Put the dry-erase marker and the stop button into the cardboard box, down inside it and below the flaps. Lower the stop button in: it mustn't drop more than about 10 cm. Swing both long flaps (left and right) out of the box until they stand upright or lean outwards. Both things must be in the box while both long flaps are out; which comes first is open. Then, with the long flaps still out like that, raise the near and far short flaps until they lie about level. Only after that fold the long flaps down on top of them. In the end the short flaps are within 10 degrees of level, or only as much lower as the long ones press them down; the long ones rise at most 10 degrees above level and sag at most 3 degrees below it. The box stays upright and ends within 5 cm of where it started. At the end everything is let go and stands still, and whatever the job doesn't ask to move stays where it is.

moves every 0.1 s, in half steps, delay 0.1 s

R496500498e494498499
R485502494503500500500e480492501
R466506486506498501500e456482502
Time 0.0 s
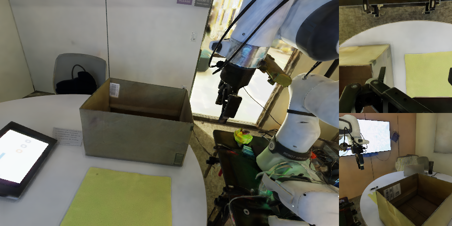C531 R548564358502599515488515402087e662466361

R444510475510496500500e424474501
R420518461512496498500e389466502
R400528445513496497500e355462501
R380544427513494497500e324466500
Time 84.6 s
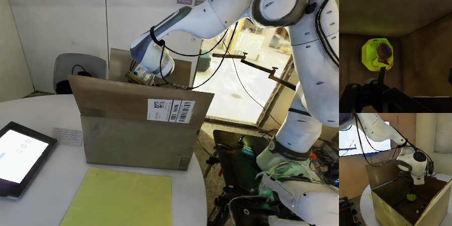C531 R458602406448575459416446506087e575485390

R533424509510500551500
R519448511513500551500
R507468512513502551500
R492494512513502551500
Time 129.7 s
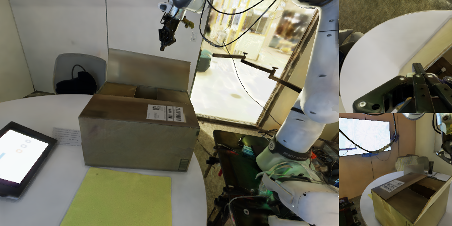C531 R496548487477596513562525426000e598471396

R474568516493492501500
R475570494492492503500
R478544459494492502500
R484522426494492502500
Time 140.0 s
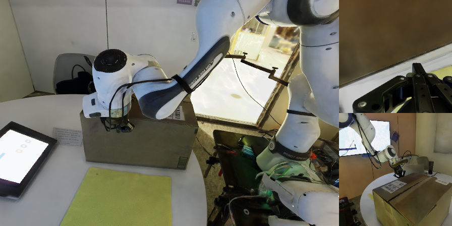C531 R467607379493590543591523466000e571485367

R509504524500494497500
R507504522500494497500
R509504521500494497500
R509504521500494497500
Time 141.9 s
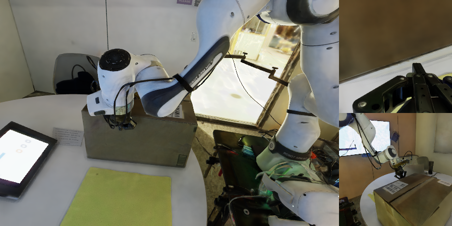C531 R468607382493590543593522469000e572484368

R499502496
R499502496
R499502496
hold
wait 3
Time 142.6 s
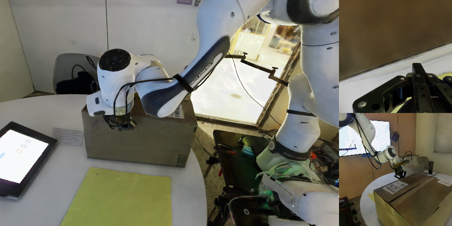C531 R468607382493590543593522469000e572484367

hold
R499490486
R499478470
R503448446501502502514
R507420428501502502508
R522392434501502502531
R533372448501502502522
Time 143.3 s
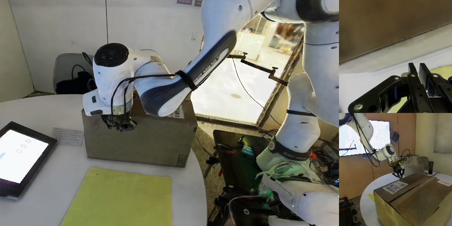C531 R469599373494590544593522469011e576481365

R545364467500502503540
R556364481498500501540
R564366484499498498540
R567368485499498498540
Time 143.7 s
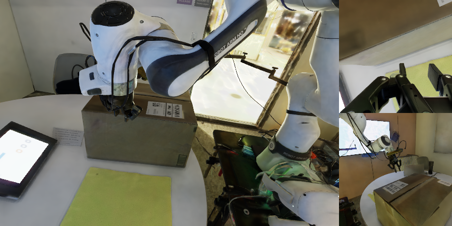C531 R474578369494590544592523467046e586473363

R551408490500496500540
R533450494500496500532
R520486499500496500523
R511506501499496498514
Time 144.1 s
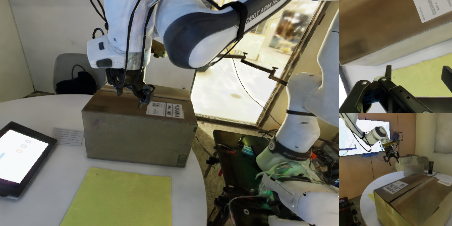C531 R479566367493590544592523467076e594468363

R504510502499496498506
R501506502
hold
R496500501
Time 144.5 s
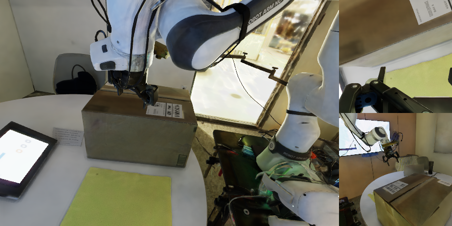C531 R481567367494590544592522468087e595468363

R494500499
R496500498
R497500500
hold
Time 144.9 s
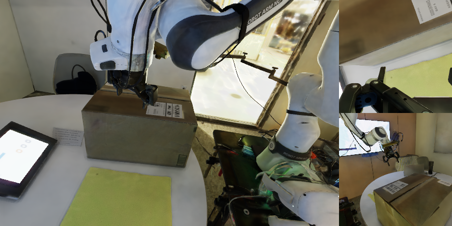C531 R480567367493590543592522469087e595467364

hold
hold
hold
hold
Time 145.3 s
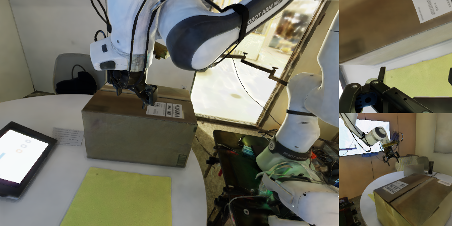C531 R480567367493590543592522469087e595467364

hold
hold
hold
hold
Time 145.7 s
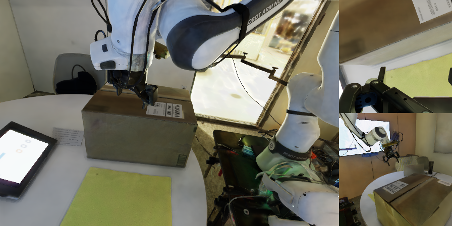C531 R480567367493590543592522469087e595467364

hold
hold
hold
hold
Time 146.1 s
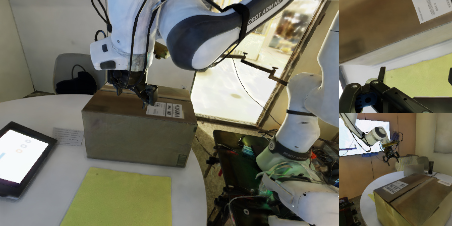C531 R480567367493590543592522469087e595467364

done
